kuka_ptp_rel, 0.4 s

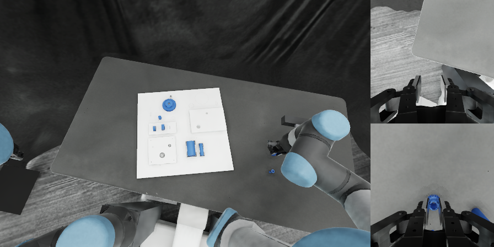R joints -208 -89 141 -141 -90 -27, 371 -292 52, 0 1 -100, -1 -100 -1, 14. L joints -149 -121 125 -95 -90 16, 164 506 268, 0 0 -100, 26 -96 0, 29. Camera 143 26 758, 37 7 -93, 18 -98 0

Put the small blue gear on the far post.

R: PTP_REL {A1 2.53, A2 -1.81, A3 -1.71, A4 3.52, A5 -0.01, A6 2.53}
R: GRIP(0.0)
L: GRIP(29.0)
